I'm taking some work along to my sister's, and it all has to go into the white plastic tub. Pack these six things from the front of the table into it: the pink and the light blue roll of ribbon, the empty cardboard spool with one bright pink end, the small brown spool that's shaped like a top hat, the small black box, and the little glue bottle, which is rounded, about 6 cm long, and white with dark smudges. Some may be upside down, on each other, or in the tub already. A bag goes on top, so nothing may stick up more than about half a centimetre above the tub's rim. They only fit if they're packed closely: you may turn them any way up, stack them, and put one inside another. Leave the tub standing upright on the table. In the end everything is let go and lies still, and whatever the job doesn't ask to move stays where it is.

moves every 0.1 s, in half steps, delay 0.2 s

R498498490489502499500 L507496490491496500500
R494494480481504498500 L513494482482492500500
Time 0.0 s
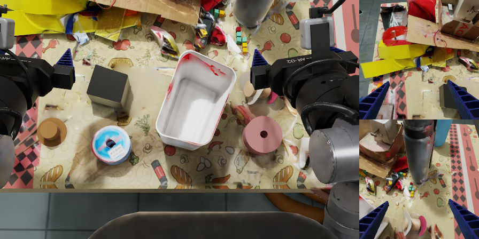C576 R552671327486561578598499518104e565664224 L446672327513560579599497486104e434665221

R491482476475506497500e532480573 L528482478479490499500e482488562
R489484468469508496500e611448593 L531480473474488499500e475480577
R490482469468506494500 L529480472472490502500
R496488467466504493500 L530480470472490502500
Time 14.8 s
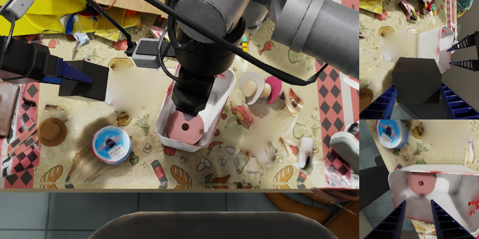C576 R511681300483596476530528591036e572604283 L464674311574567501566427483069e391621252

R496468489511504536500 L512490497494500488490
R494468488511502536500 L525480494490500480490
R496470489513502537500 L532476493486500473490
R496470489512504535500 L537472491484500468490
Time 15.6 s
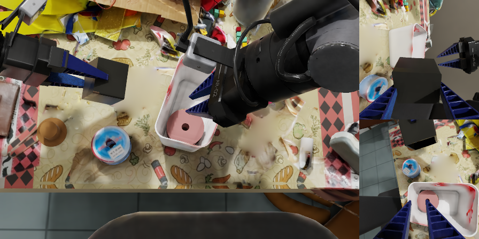C576 R509667298437578495522524595026e604606265 L474666308589544493544410492069e396627254

R500470491512504535500 L539470492482500467490
R499470493511506536500 L540472490482500467490
R500470491511506536500 L540472490483500465490
R500472491510506536500 L539472492483498465490
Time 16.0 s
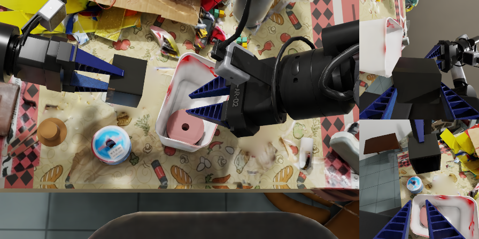C576 R508659296416555504518520596026e614610250 L485658306598516487517402506069e404635255

R499472493510506536500e502570435 L535476492485498471490
R499468493511506536500e491588431 L528480491487500476490
R502476496508504526500 L512490497493500488490
R503488499504504515500
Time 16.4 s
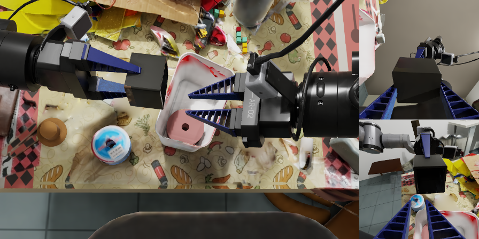C576 R508652294405529511516515597026e616620237 L493651304599491487494402517069e410642255

R500488500505502513500e479550470 L497502501
R499490497503502512500e471560468
R502494501502502505500
hold
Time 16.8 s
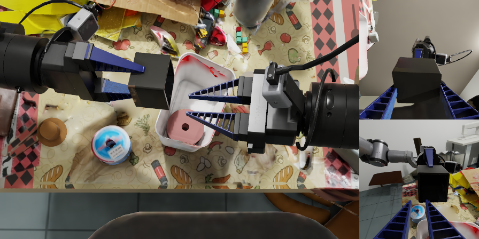C576 R508649294402516513516514598026e613631229 L494650303598488487490402519069e412643254

hold
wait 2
R483502503
R464504505
R456500504e466540515
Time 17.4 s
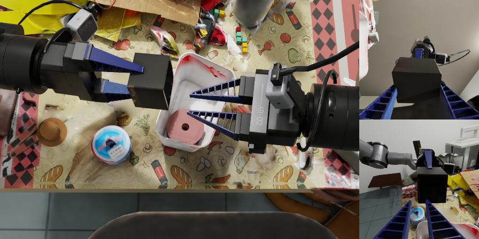C576 R507649294402515514516514598026e611635228 L494651303598488487490402519069e412643254

R461500504499498502500e461546512
R469496505
R473502505
R483502503500500500473
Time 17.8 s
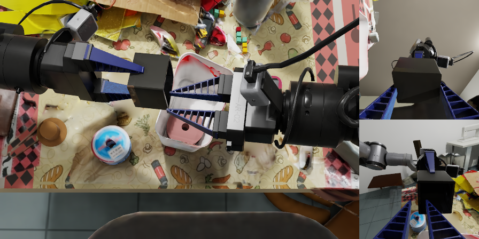C576 R500649295402515513516514598026e606640231 L494651303598488487490402519069e412643254

R495500502500500500473e489512499
R499498502500500500487e491512496
hold
hold
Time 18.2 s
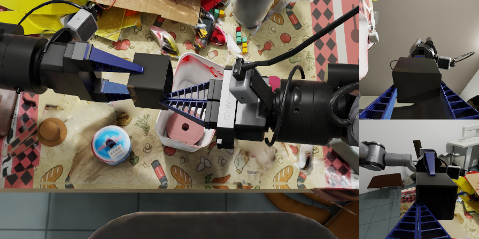C576 R497650295402515513516514598004e604642232 L494650303598488487490402519069e412643254

hold
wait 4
L500502500500500500524
L500502500500500500524
L500500500500500500520
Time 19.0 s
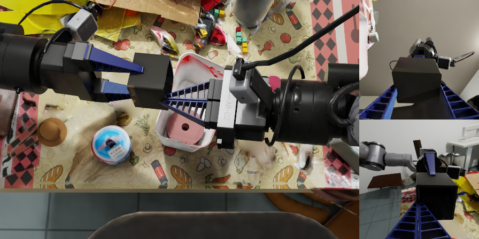C576 R497650295402515513516514598004e603643232 L494650303598488487490402519070e412643254

hold
hold
hold
hold
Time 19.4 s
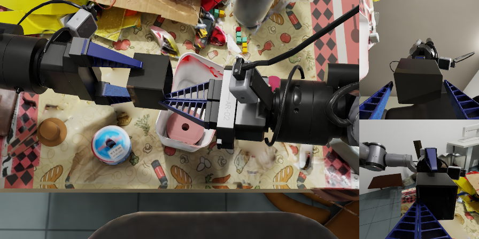C576 R497649295402515513515514598004e604642232 L494651303598488488490402519092e412643254

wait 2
R525500499499500497496 L471504502501500503500
R547498498499502493496 L442508506
R535500501499502493496 L455506510
R518506504497502483496e510484511 L472510502499494517500
R518514509493502468496e518466533 L469516496496492531500
R514510513495502464496 L471516491496492536500
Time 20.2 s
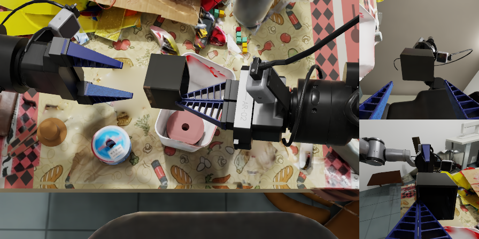C576 R504650295403521514517515597004e607639231 L486652304599491488494402519092e409641254

R506514512496500463496 L484514488496494536500
R504518511496500463496 L487516485496494536500
R505516513496500463496 L488516483496494536500
R506516512495500464496 L488516483496494536500
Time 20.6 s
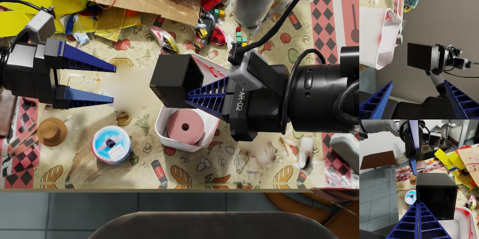C576 R507654298413547514524515596004e610630241 L481656303598517494518404523092e397634248

R505514513495500464496 L487516485498494537500
R507518514494502462496 L487518485498494537500
R506516516494502462496 L489516486496494536500
R506516516493500463496 L491516487496494536500e484458501
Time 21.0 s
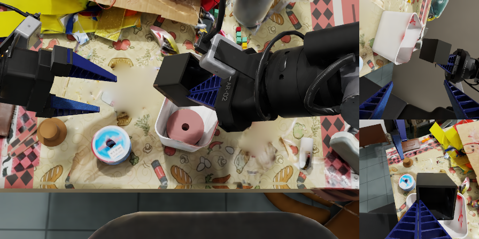C576 R508658300429570512529513595004e606621255 L478660300590543498542413528092e388623245

R505516518493502463496 L491518487498494537500e491462505
R506516516493502463497 L493518486499494535500
R506516516494502462496 L493522486496494536500
R508516517494502462497 L495524487496494536500
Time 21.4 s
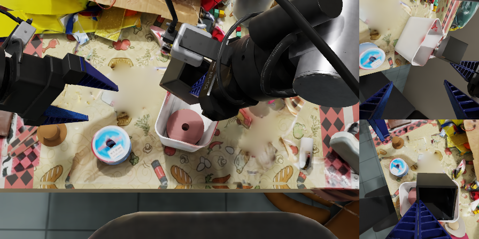C576 R510662303451587508534510594004e596615269 L475664298575566501562429534092e385614246

R506516516493502463497 L496526485498494537500
R508516517493504463496 L497530483496494536500
R508516515494502462497 L499532484496496536500
R508514515494502466497e434452526 L501538485496496536500
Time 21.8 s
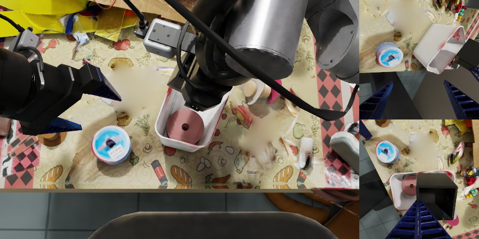C576 R512666305477597504537505593004e581609279 L474670295554584503576449540092e387609251

R507512514495504473497e444450520 L503540484496496536500
R506504512499502484497 L506542483496494536500
R501502503 L507542486496494536500
L505546485497496534500
